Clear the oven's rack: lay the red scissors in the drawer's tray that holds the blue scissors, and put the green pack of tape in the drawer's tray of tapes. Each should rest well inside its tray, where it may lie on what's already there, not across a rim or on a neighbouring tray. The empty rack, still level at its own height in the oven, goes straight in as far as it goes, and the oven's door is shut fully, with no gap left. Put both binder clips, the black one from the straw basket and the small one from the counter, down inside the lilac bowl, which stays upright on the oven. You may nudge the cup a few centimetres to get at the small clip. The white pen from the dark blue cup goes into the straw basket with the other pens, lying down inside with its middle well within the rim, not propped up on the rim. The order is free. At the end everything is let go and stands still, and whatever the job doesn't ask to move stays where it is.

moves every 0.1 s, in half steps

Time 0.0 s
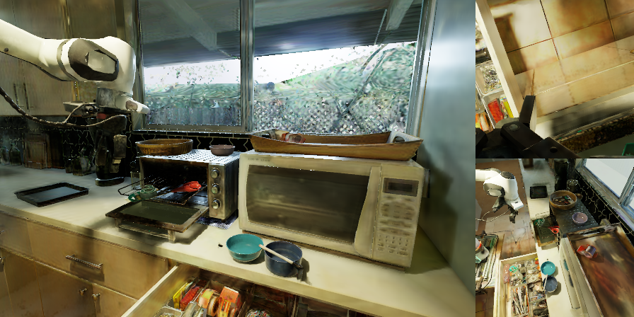C511 R407542410483598492424493565088e363469310

R503506520506498495500
R505512544511494492500
R509520568518490484500
R509528586521488482500
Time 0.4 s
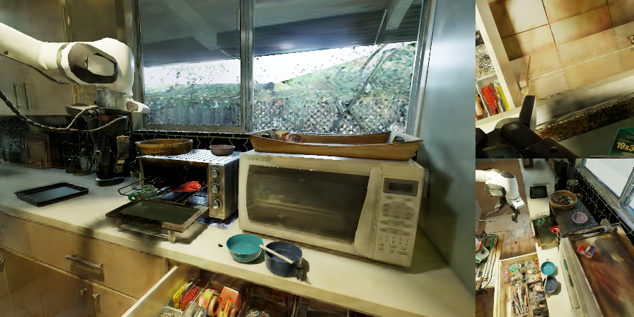C511 R408544417487599498423492563088e364469310

R512530589522486479500
R514530589520486477500
R517530590522484476500
R518528591524484475500
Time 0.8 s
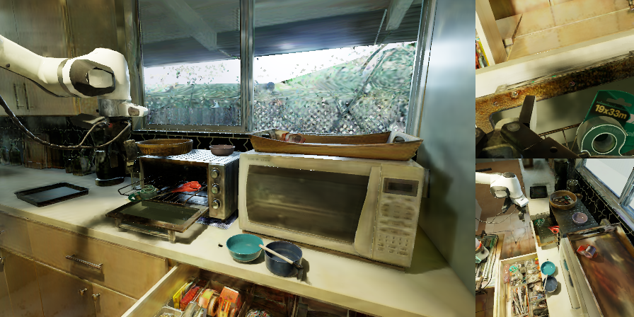C511 R409548431497600509419492558088e364469314

R515520564516488481500
R516518558514488482500
R516514555515490484500
R516514555515490484500
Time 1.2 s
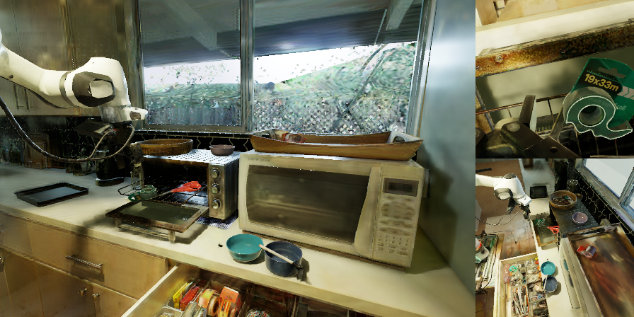C511 R410551440504598518416494554088e366469317

R513514550514490485500
R511514542510490487500
R508508531507492490500
R508506524506494491500
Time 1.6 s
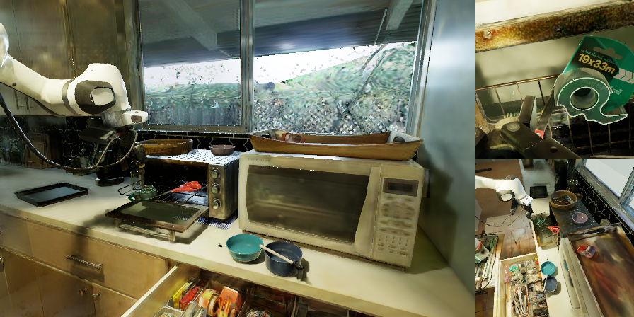C511 R411553446508597523415495552088e366469319

R508504521506494491500
R508504521506494491500
R507504522506494491500
R507504522506494491500
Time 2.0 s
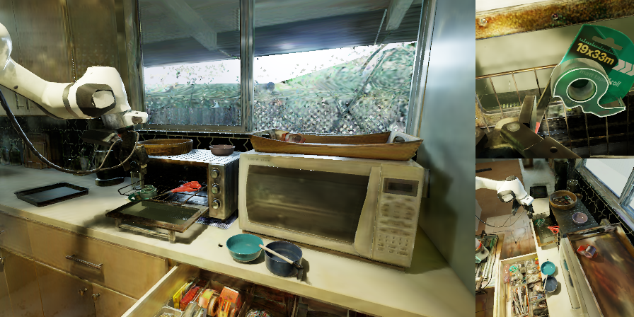C511 R411554449510596526414496550088e367469321

R507504522506494491500
R506504515504496492500
R506502511502496493500
R505500506
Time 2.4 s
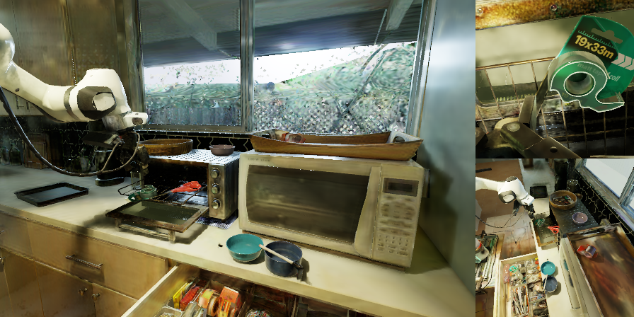C511 R412555451511596527413496549088e367469322

R505498504
R505498504
R504498502
hold
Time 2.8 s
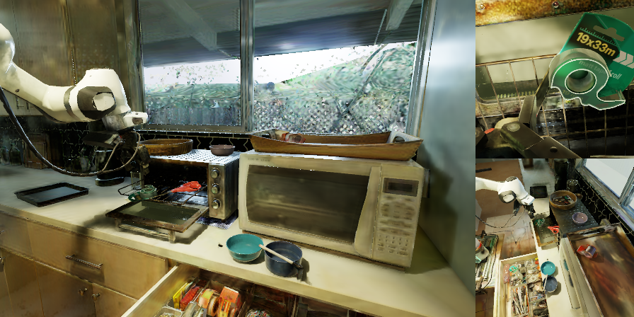C511 R412554451512595528412497548088e367469322

hold
hold
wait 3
R506520511495504504500
R511540522492506506500
